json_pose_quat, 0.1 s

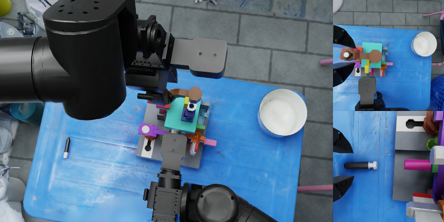R 188 -4 32, 0 0 -100, -12 -99 0, 38. L 377 2 317, -4 -24 -97, -99 16 0, 24. Camera 172 0 1089, 21 0 -98, 1 -100 0
{"right": {"position": [0.188, -0.004, 0.032], "rotation": [0.002, -0.998, 0.060, -0.001], "gripper": 0.038}, "left": {"position": [0.377, 0.002, 0.317], "rotation": [0.092, 0.643, -0.756, 0.078], "gripper": 0.024}}

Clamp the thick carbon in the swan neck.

{"right": {"position": [0.190, -0.006, 0.024], "rotation": [-0.001, -0.998, 0.062, 0.001], "gripper": 0.039}, "left": {"gripper": 0.025}}
